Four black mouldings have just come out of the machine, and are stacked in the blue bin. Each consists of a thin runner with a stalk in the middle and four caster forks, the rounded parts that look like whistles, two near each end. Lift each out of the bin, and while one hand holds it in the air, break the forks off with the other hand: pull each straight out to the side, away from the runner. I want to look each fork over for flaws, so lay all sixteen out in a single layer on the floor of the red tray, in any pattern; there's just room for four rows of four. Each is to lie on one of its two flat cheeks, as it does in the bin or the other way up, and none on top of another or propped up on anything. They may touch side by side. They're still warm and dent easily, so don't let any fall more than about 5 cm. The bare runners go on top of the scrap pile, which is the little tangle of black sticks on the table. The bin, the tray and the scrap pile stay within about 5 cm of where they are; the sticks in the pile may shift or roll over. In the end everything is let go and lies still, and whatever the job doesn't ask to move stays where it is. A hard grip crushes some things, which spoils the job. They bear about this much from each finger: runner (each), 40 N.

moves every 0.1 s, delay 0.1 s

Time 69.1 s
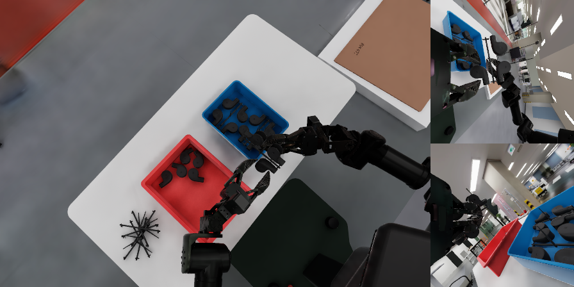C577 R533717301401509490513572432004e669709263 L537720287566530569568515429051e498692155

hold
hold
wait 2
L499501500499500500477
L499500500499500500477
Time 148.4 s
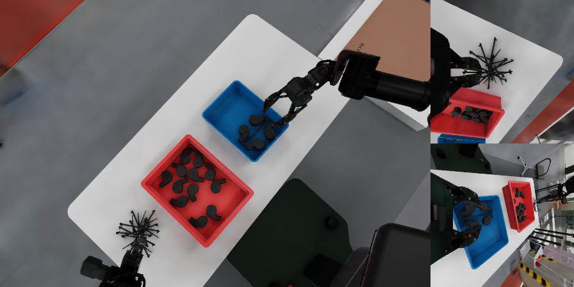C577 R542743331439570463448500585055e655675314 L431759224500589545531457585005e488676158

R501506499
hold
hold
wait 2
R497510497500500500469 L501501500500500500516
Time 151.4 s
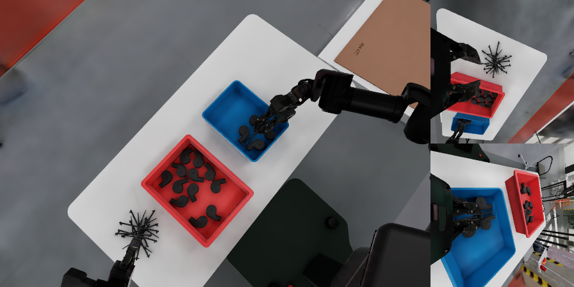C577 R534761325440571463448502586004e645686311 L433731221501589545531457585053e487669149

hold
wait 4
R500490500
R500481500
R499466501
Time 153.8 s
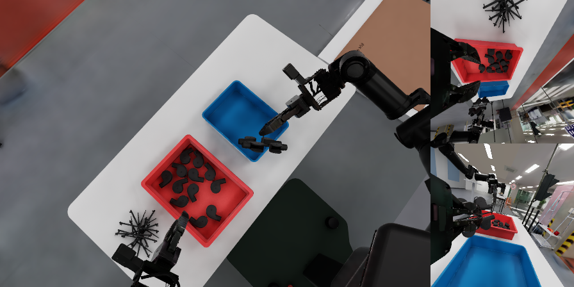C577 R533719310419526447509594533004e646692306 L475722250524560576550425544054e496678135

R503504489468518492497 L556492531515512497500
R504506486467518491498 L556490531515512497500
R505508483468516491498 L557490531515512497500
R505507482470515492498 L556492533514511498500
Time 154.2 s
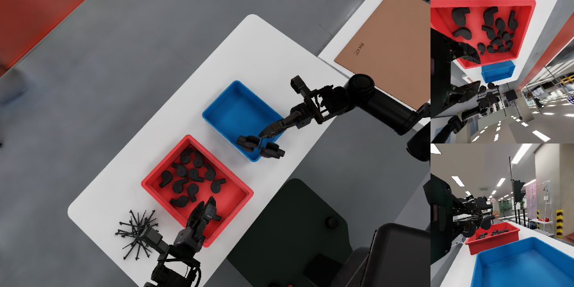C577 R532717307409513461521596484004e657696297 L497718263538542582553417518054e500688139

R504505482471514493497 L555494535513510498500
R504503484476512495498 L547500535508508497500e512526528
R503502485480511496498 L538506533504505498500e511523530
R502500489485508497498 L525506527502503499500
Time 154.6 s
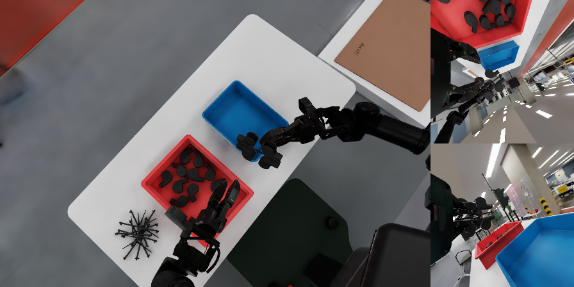C577 R532717303404509475522582447004e668698288 L513719277546531583553415503054e504697148

R502500491489505498498 L518505520
R501500497494503499498 L510503511
R501500498e500505491 L508501503
Re499505494 L504500500
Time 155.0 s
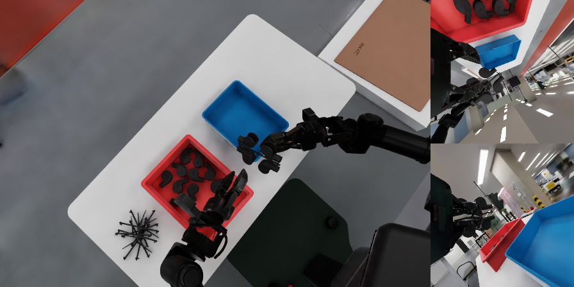C577 R533717300403510478521576439004e672699283 L517720282547531583552415502054e506700153

L505500500
L505500500
L505500500
L503500500
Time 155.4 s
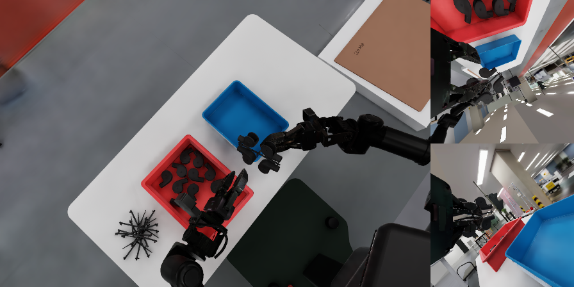C577 R533717300403509479521576439004e672700282 L517720282547531583552415502054e506700153

L502500500
hold
hold
L505502508
L509504516500500501500
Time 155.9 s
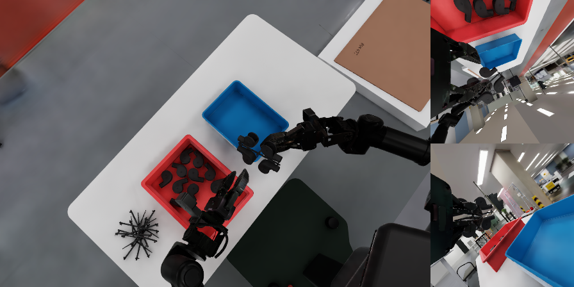C577 R533717300403509479520576439004e672700282 L518720283547531583552415502054e506701155

L512506519
L511506518500501501500
L509506516
L508504514
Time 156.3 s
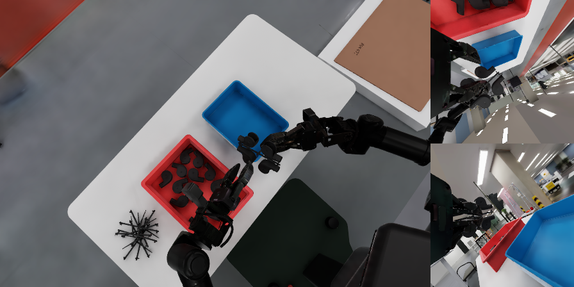C577 R533717300403509479520576439004e672700282 L522722291548531582554416501054e507702160

L507505512
L507505512
L504503507
L501501502
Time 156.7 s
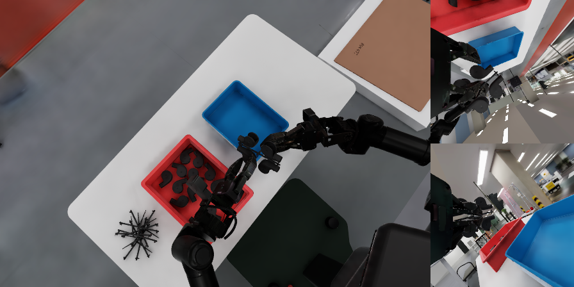C577 R533717300403509479520576439004e672700282 L525724295548531582554416501054e508703164

L499501501
hold
hold
hold
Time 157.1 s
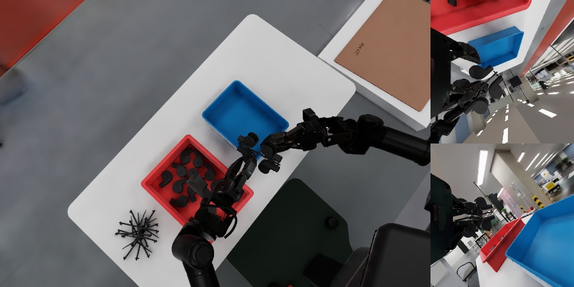C577 R533717300403509479520576439004e672700282 L525724295548531582554416501054e508703164

hold
L501500500500500500478
L500500500500500500478
L500500500500500500484
L500500500500500500489
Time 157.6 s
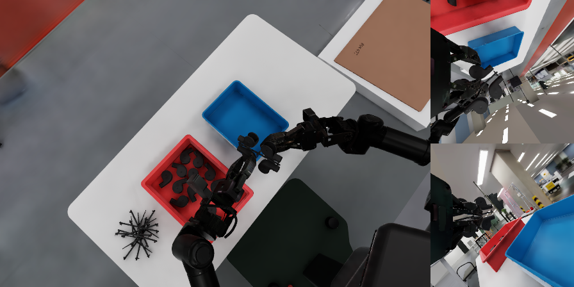C577 R533717300403509479520576439004e672700282 L525724295548531582554416501044e508704164

L500500500500500500489
L500500500500500500489
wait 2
L500508495
L500515491
L499521487498500501490
L498521486498501502490
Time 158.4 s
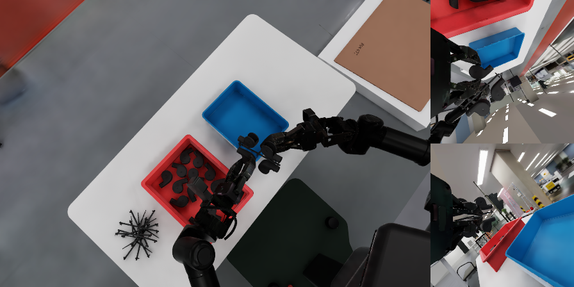C577 R533717300403509479521576439004e672700282 L524729292547532582554416502044e508703162

L493512487497504506490
L487508486494506510490
L477502485492509516490
L472502482490512520490
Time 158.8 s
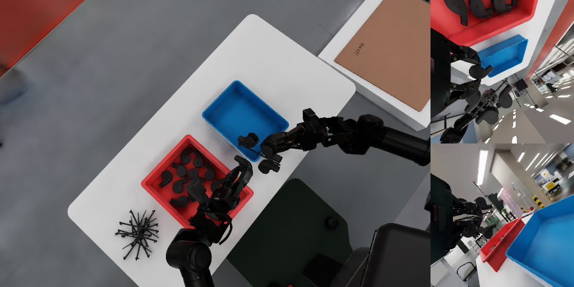C577 R533717300403509479521576439004e672700282 L520734286549545574566425503044e503698163

L468500482490513522490
L468501481489513522490
L469501480488513523490
L469500480489514523490
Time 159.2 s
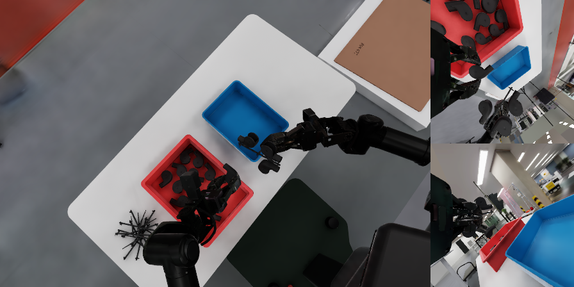C577 R533717300403509479520576439004e672700282 L508736277543572555586449499044e493684169

L469500480489514523490e479455513
L469502479488514523490e481454512
L468503477488514524490
L469502477488514523490
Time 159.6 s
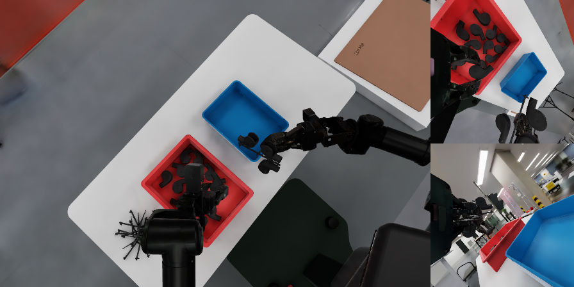C577 R533717300403509479520576439004e672700282 L494737269525591534597479486044e486670175

L474519480489513520490
L478536483490511518490
L491549487494506509490e501501505
L500552495498502501490e503510502
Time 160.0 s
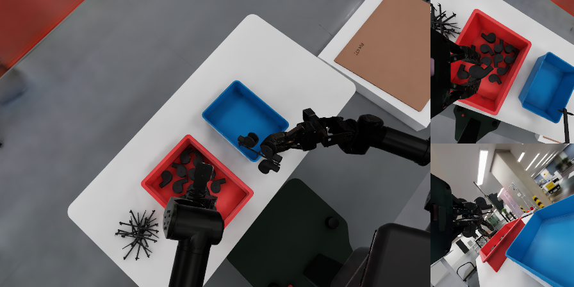C577 R533717300403509479520576439004e672700282 L486749263506597521596500473044e485665178

L498544495
L501536495
L501526498
L501521497
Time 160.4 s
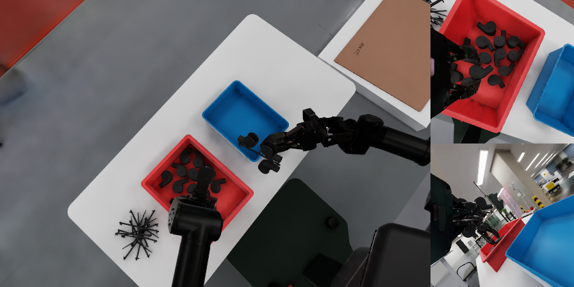C577 R533717300403509479520576439004e672700282 L485764262507598520596499473044e487669179

L501518499
L501518499
L501511498
L501504498
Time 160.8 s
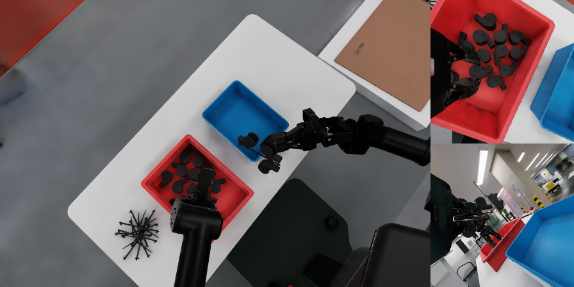C577 R533717300403509479520576439004e672700282 L486770262507598520596499473044e487671180

hold
hold
L500500499500500500514
L500500499500500500507
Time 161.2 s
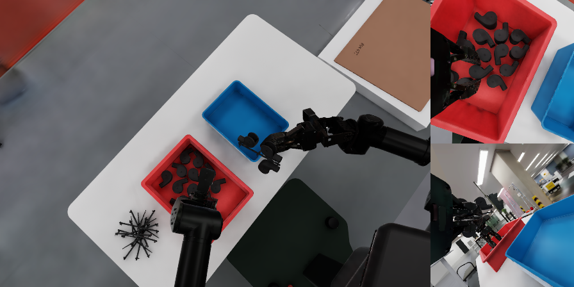C577 R533717300403509479520576439004e672700282 L486770262507598520596499473045e488671180

hold
hold
hold
hold
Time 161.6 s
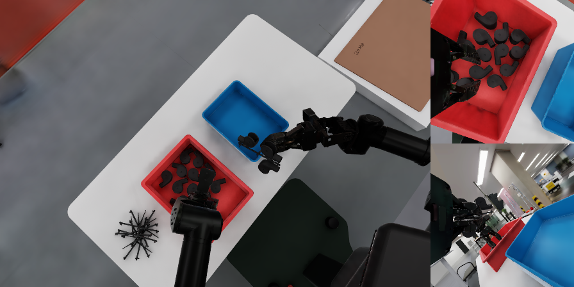C577 R533717300403509479520576439004e672700282 L486770262507598520596499473050e487671179

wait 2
L500491500
L500482500
L498474503
L498471503
L499459503
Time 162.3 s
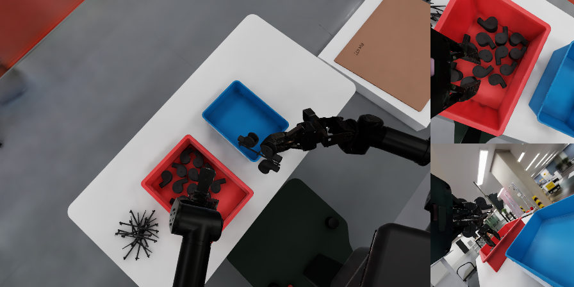C577 R533717300403509479520576439004e672700282 L486762261507598519596498473050e486667178

L499449503
L504441506507501498500
L511438507511502494500
L519455507518504490500e494488456
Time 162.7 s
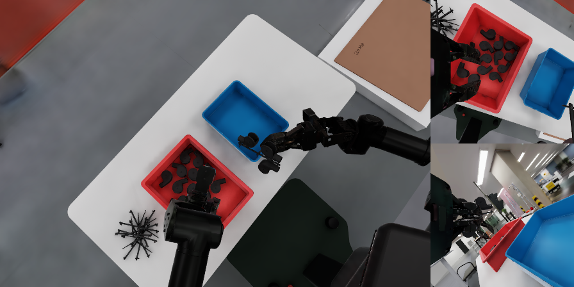C577 R533717300403509479520576439004e672700282 L489740262512596526596495472050e484661171

L527472510524505487500e499502444
L530486502523505485500
L534487503523505484500
L532487503523505484500
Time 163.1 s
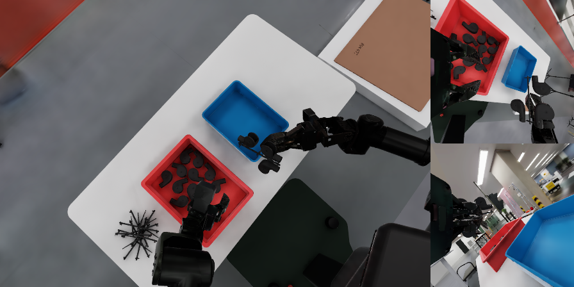C577 R533717300403509479520576439004e672700282 L501729266533576556592488462050e485662152

L532488503523505484500
L531489503523505484500
L532490502523505484500
L530491502522504484500
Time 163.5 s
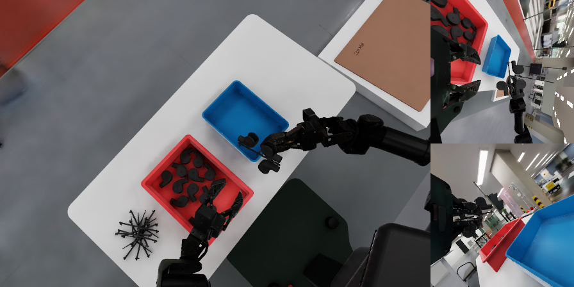C577 R533717300403509479520576439004e672700282 L514721269552541574585485449050e490670140

L530493502521504484500
L530496509517504487500e514536509
L531499514513503489500e514537516
L523497518508501493500
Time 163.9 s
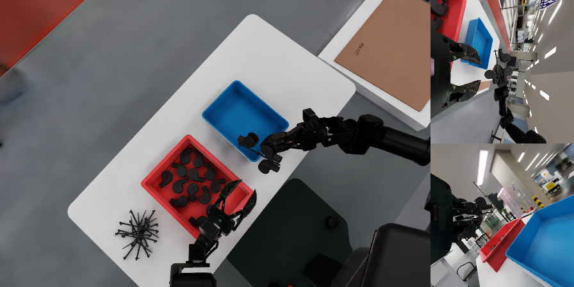C577 R533717300403509479520576439004e672700282 L527717273562510578578484440050e494680141

L516502517503500498500
L507501510
L503501503
hold
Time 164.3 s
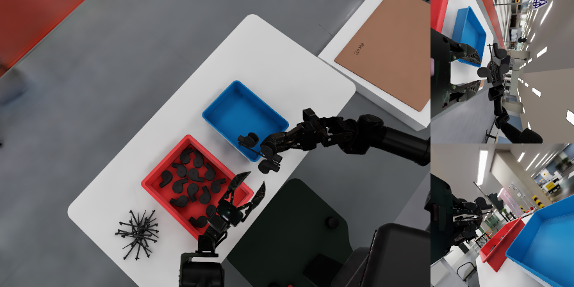C577 R533717300403509479520576439004e672700282 L531718277562506578578484439050e496686145

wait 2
L507502507
L513502513500501500500
L515501514
L511501514
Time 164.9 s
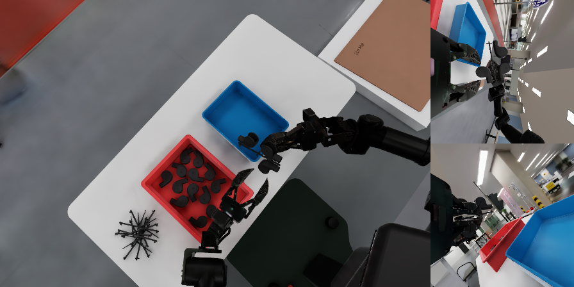C577 R533717300403509479520576439004e672700282 L535718281563506578578484439050e497688148

L510501513
L509501512
L505500507
L501500502
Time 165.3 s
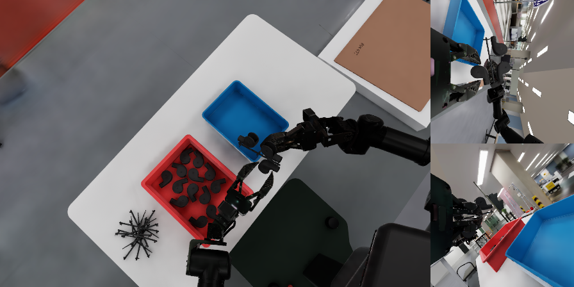C577 R533717300403509479520576439004e672700282 L538719286563506578577484439050e497690152

hold
hold
L500500500500500500477
L500500500500500500477
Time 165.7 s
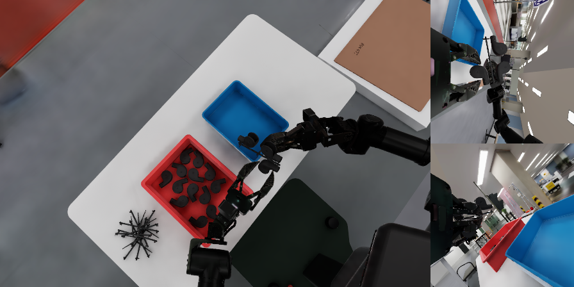C577 R533717300403509479520576439004e672700282 L538719286563506578577484439045e497690152

L500500500500500500483
L501500500500501500489
L501500500500501500489
L501500500500500500489
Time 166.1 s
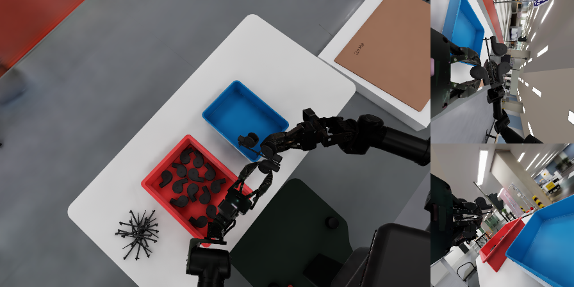C577 R533717300403509479520576439004e672700282 L538719286563506578577484439040e497690152

hold
hold
L501508495
L501516490
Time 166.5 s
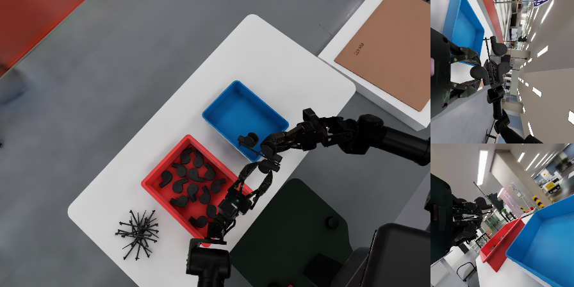C577 R533717300403509479521576439004e672700282 L538719286562506578578485439040e497690152

L499522487498500500490
L496522488497500501490
L488515491494501507490
L482511492490502512490
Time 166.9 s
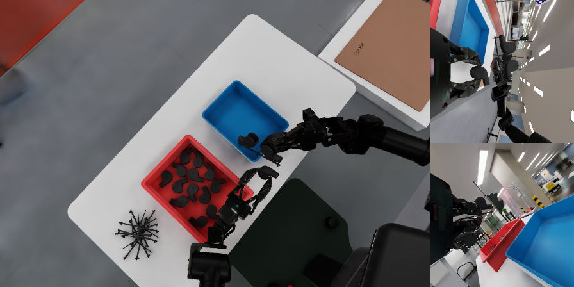C577 R533717300403509479520576439004e672700282 L538728280564513576577484438040e497688150

L474503493488503517490
L471503492485504519490
L468502491484505521490
L467502491483506523490
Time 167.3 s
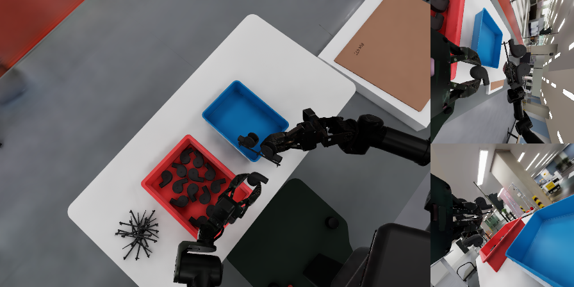C577 R533717300403509479520576439004e672700282 L527733276561546565576489436040e490678151

L467502492483505523490
L468502493483505522490e489480526
L468503492482506522490e491482531
L468502493483505522490
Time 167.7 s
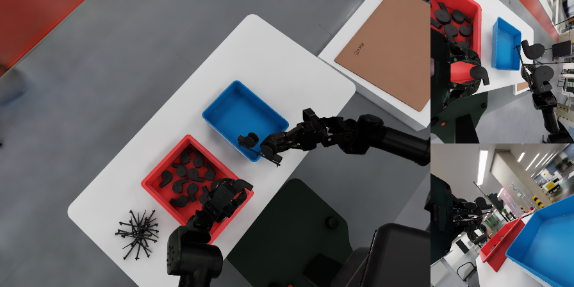C577 R533717300403509479520576439004e672700282 L513737270545579542573495432040e486669161

L476517495485505520490
L485534495486505518490
L501548496491502510490
L512551500497500503490
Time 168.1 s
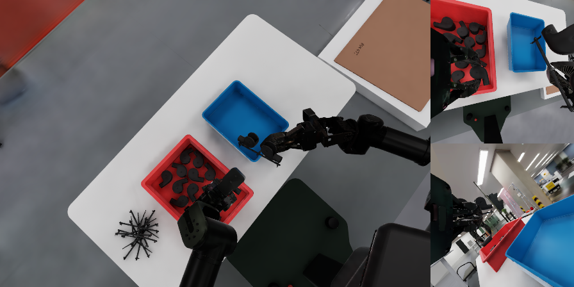C577 R533717300403509479520576439004e672700282 L507748269525594525570500428040e485666173

L511546498
L507537499
L500526500
L500521499e506514499
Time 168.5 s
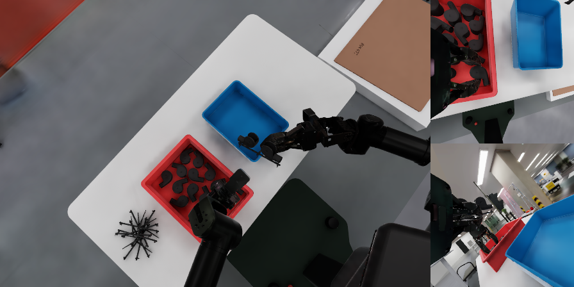C577 R533717300403509479520576439004e672700282 L511764268526594523570499428040e488673176

L499518500e505513499
L501517501
L499509502
L499504500
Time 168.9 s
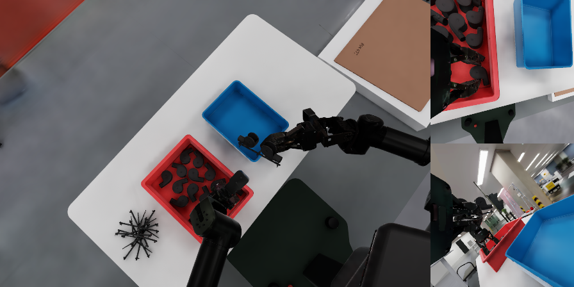C577 R533717300403509479520576439004e672700282 L511770268526594523570499428040e489677176

hold
hold
L498500501
L498500501
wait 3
L500500501500500500514
L500500501500500500507
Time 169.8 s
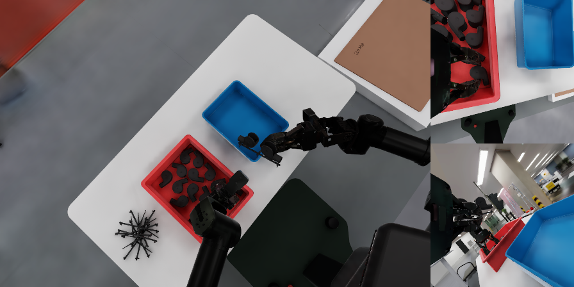C577 R533717300403509479520576439004e672700282 L510770268525594523570499429041e489677176

hold
hold
hold
hold
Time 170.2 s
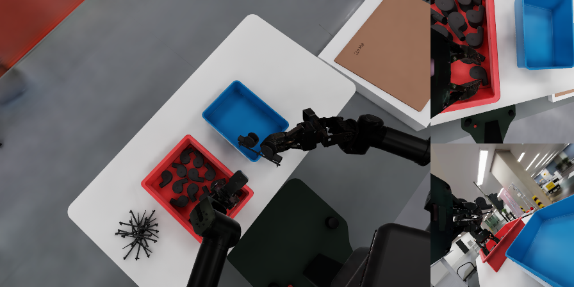C577 R533717300403509479520576439004e672700282 L510770268525594523570499429046e489677176

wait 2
L500490500
L500481500
L498473501
L498470501
L492459500
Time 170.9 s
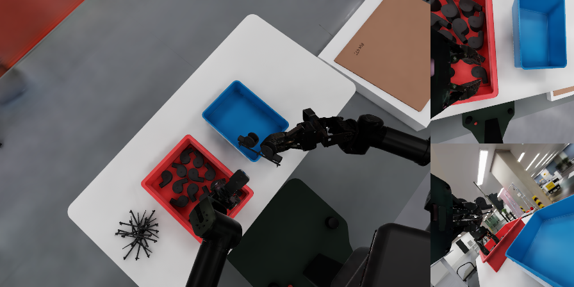C577 R533717300403509479520576439004e672700282 L510761268526594523570498429046e487673175

L487450499
L485440502503496496500
L490434504504493491500
L499444508505487485500
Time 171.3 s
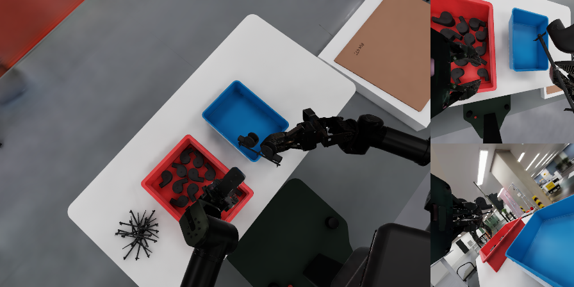C577 R533717300403509479520576439004e672700282 L507739267532591526573494432046e485667171

L511457512507483480500e503515486
L516466510506482478500e507526485
L518467509506482477500
L517466510507482476500
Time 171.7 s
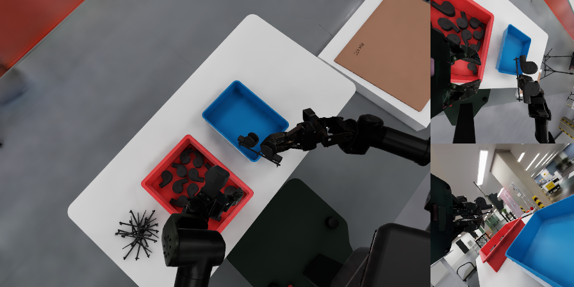C577 R533717300403509479520576439004e672700282 L514722272549575544583474450046e487672166

L516467509507481476500
L514468509506481477500
L516467509506482477500
L516468509506482476500
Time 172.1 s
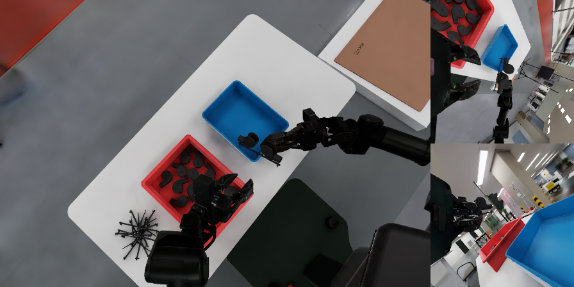C577 R533717300403509479520576439004e672700282 L521708277557551565581450469046e492684160

L515469508506482476500e521527478
L517477513506485480500e519523484
L520487517504488485500
L521496518502495491500
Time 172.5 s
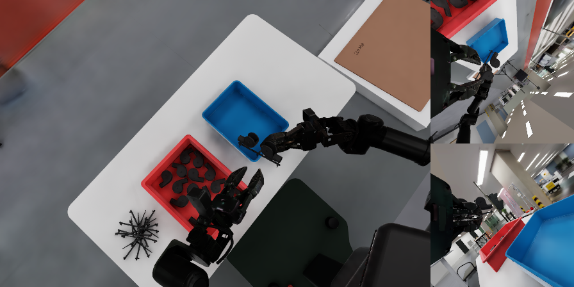C577 R533717300403509479520576439004e672700282 L528697283551529581569430482046e500694156

L517503517501499497500
L508503510
L505501502
hold
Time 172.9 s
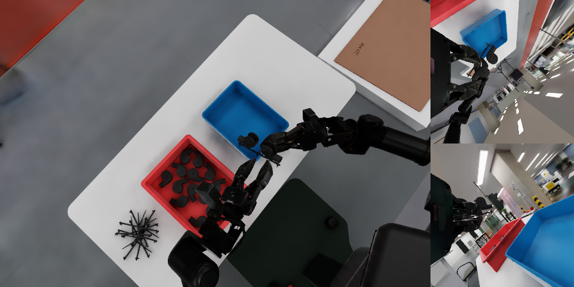C577 R533717300403509479520576439004e672700282 L532698287551527582567428482046e503699159

hold
L506503508500501500506
L511506516501501500506
L513505517501500500505
L511505514
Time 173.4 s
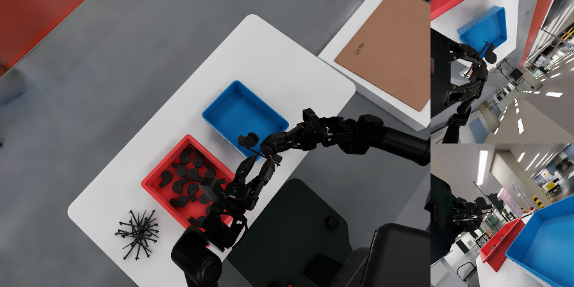C577 R533717300403509479520576439004e672700282 L535699292551526582567428481051e504700163

L510505513
L509505513
L505502508
L502501502
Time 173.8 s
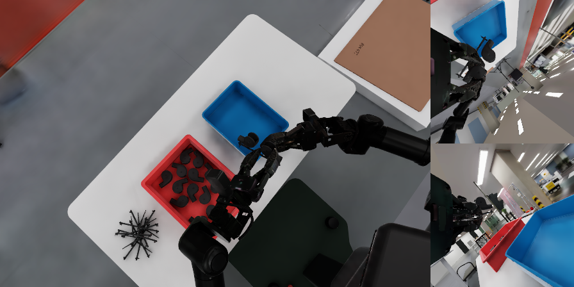C577 R533717300403509479520576439004e672700282 L538701297551526582567428481052e506701166

hold
hold
hold
L500500500499500500478
L500500500500500500478
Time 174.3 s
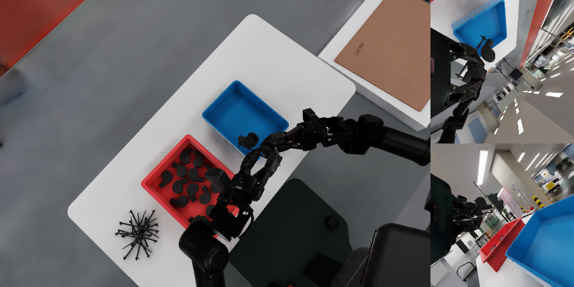C577 R533717300403509479520576439004e672700282 L538701297551527582567428482047e506701167

L501500500500501500484
L501500500500501499490
L501500500500500500490
L501500500500500500490
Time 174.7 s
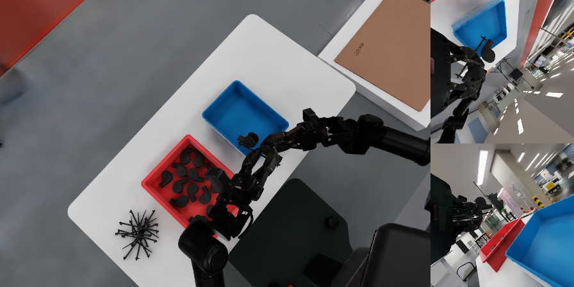C577 R533717300403509479520576439004e672700282 L538701297551527582567428481041e506701167

hold
hold
L501492504
L501484509
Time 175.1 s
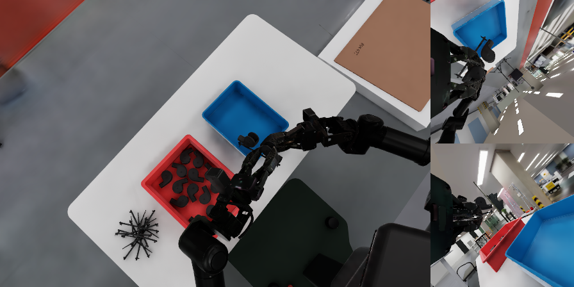C577 R533717301403509479520576439004e672700282 L538701297551527582567428482041e505701168

L500478509
L496479507
L484482494
L476482483
